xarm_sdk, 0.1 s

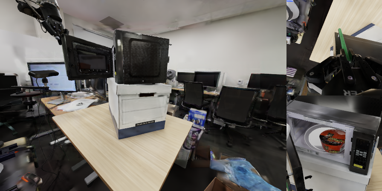R 350 127 527, 14 -22 -97, 90 42 3, 15. Camera 127 -601 388, 80 55 -24, 58 -82 5
arm.set_servo_cartesian([350.2, 127.2, 527.2, 178.1, 14.8, 114.6])
arm.set_gripper_position(146)

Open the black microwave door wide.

arm.set_servo_cartesian([349.1, 165.2, 528.3, 179.0, 13.5, 108.4])
arm.set_gripper_position(2)
